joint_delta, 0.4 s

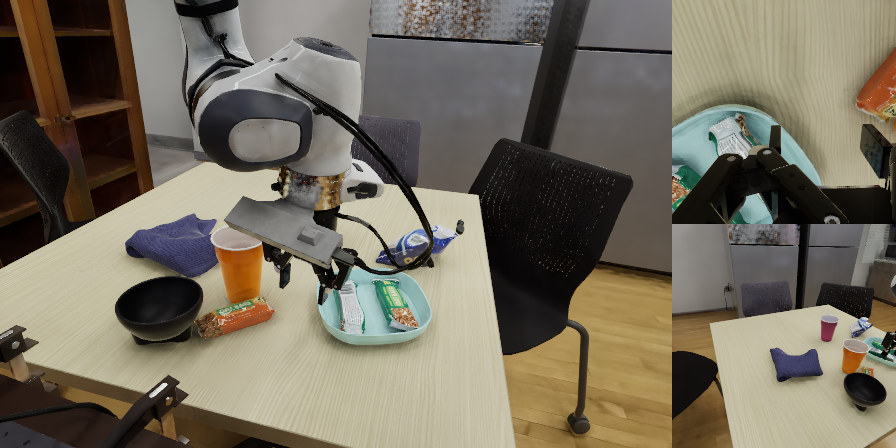R joints -22 29 5 -137 32 170 -45, 471 -143 79, 13 12 -98, 10 99 13, 62. Camera -3 -340 435, 86 27 -43, 32 -95 4

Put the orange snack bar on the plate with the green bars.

R419465669397669626532507
